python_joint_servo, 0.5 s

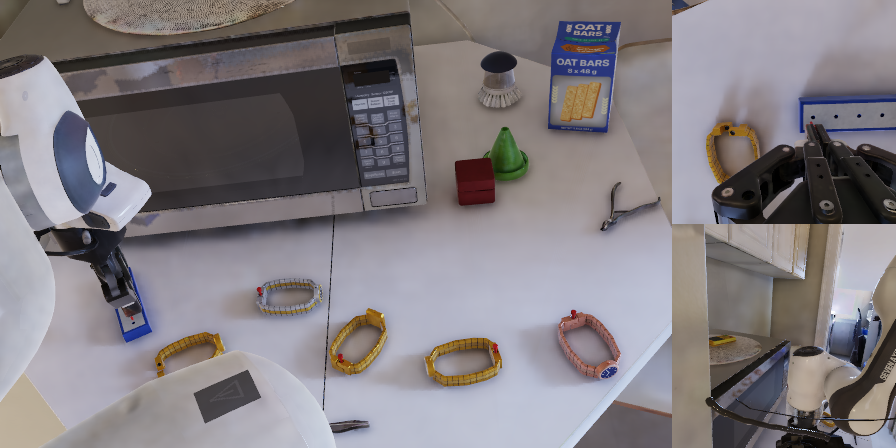R joints 44 26 -11 -131 9 155 85, 439 280 50, -1 -1 -100, 84 54 -1, 5. Camera -101 -184 691, 71 23 -66, 17 -97 -15
arm.servo_j([0.775, 0.449, -0.188, -2.293, 0.165, 2.711, 1.486])
arm.gripper.move(0.005)

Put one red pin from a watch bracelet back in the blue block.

arm.servo_j([0.769, 0.460, -0.178, -2.290, 0.173, 2.730, 1.480])
arm.gripper.move(0.000)
